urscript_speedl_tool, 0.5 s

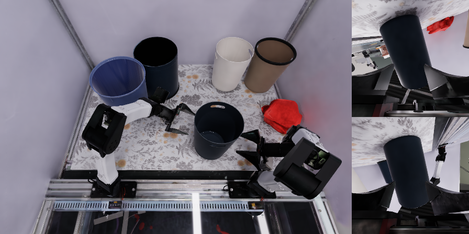R 267 724 287, -82 53 21, -37 -22 -90, 90. L 48 727 390, 85 46 -24, 41 -32 85, 90. Camera 858, -2 86 51, 100 2 0

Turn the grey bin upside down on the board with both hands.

speedl(in_tool([-0.001, 0.000, 0.001, 0.00, 0.00, 0.00]), a=5) # right
rq_move(0) # right
speedl(in_tool([0.001, -0.001, 0.002, 0.00, -0.01, -0.01]), a=5) # left
rq_move(1) # left
